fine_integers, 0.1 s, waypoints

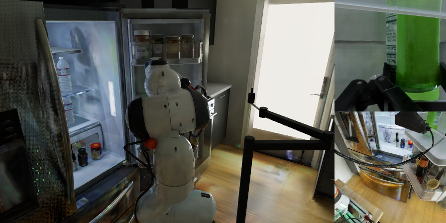R 511 -390 454, 91 -32 -28, 33 94 1, 59. Camera -406 456 789, 65 -68 -34, -72 -69 0
51076,-38996,45421,3184,18313,-2296,5915

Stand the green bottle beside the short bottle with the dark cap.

49224,-38022,46681,2992,17500,-2399,1943
